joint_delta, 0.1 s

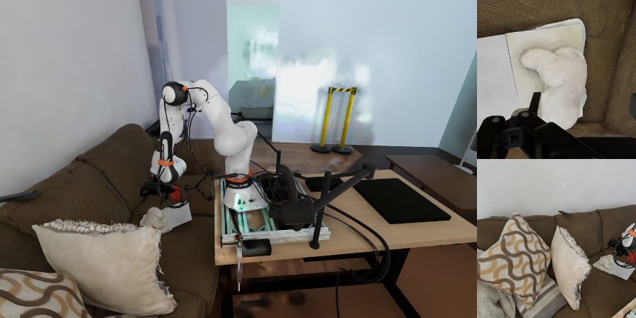R joints -36 44 8 -138 -16 197 68, 474 -172 199, 30 3 -95, 95 11 30, 88. Camera 77 950 992, -8 -90 -43, -100 9 0

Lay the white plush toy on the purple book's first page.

R497479503480501494506499
